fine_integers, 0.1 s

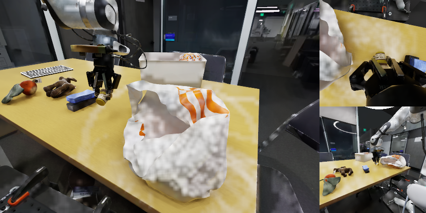R 477 127 88, -33 -6 -94, -12 99 -2, 41. Camera 52 -302 336, 81 36 -46, 41 -91 1
47658,12688,8768,1625,-27931,593,4118

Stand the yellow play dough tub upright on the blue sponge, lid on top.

46979,15810,12641,580,-31414,672,146
